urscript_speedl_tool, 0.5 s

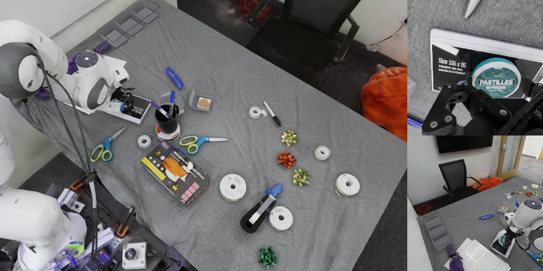R -359 1016 675, 3 98 17, -98 -1 20, 78. Camera 1052, 0 89 45, 100 0 0

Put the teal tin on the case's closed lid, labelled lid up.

speedl(in_tool([0.000, 0.000, 0.001, 0.00, 0.00, 0.00]), a=5)
rq_move(146)
